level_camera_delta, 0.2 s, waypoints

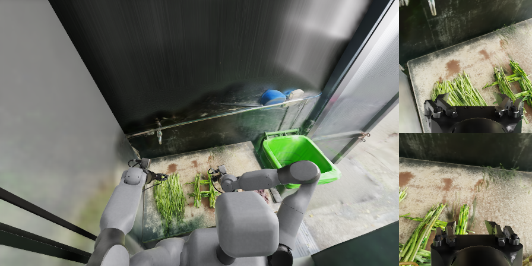R 76 1043 568, -19 78 60, 94 -3 34, 58. L -264 878 484, 15 84 52, 97 -3 -23, 88. Camera 1210, -3 73 69, 100 4 0

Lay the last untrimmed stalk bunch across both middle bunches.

R536487498500484494501
